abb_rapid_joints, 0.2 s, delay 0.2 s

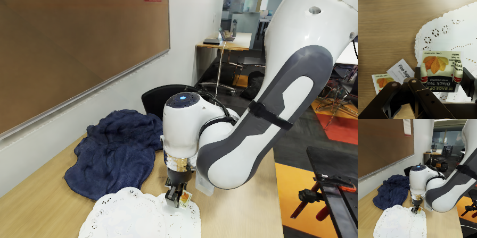R joints -3 45 6 -110 -11 155 16, 608 44 60, 0 0 -100, 10 99 0, 54. Camera 513 346 566, 26 -79 -56, -95 -32 1
MoveAbsJ [-2.5,45.3,5.9,-109.9,-10.5,155.4,16.2], vmax, fine, tool0;
g_MoveTo 54.3;

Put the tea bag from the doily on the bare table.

MoveAbsJ [-2.9,45.4,6.1,-109.9,-10.1,155.3,16.0], vmax, fine, tool0;
g_MoveTo 54.5;
